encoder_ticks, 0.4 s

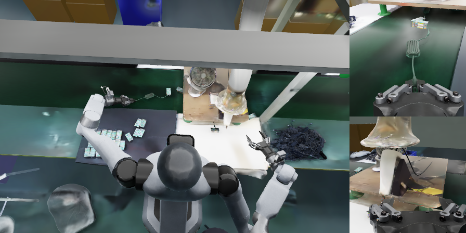R joints -108 62 92 112 38 -21 -62, 323 -473 201, 90 32 -30, 34 -94 1, 90. L joints 161 42 -78 -39 -92 -26 61, 626 336 31, 38 -75 -54, -90 -44 -1, 9. Camera -146 21 1279, 46 0 -89, 4 -100 2
824,2756,3098,3327,2485,1812,1348,90,3879,2522,1164,1599,1003,1754,2738,9

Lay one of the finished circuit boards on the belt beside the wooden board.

881,2706,3022,3237,2445,1820,1409,86,3797,2391,1222,1379,996,1820,2476,0
